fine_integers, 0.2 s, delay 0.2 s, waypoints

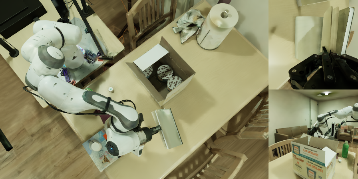R 721 108 215, 18 73 -66, 19 63 75, 4. Camera 737 -87 1401, -22 18 -96, 64 77 0
72141,10774,21482,3817,27576,12561,442

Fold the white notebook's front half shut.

74460,14205,16340,4096,27331,12822,0
